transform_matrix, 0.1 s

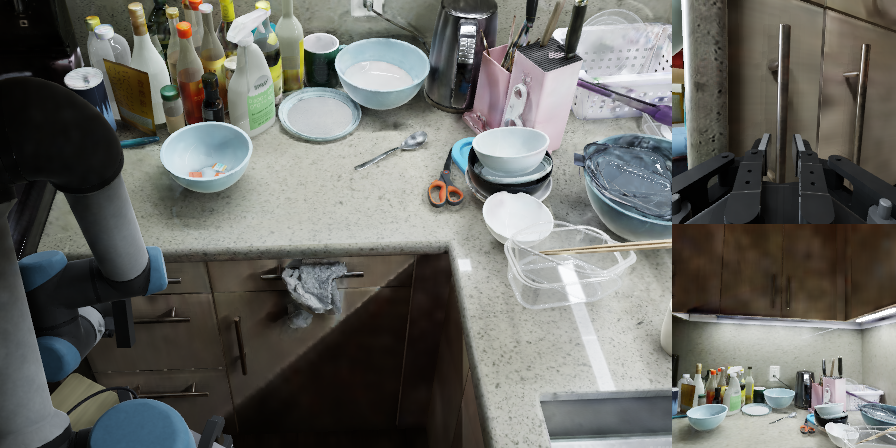R 332 382 -71, 81 33 -47, -41 -24 -88, 21. Camera -271 -400 1013, 63 32 -71, 45 -89 0
matrix: 0.407 -0.414 0.814 0.332 -0.912 -0.239 0.334 0.382 0.057 -0.878 -0.475 -0.071; gripper: 0.021

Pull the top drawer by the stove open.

matrix: 0.397 -0.376 0.837 0.350 -0.916 -0.214 0.338 0.391 0.052 -0.902 -0.429 -0.084
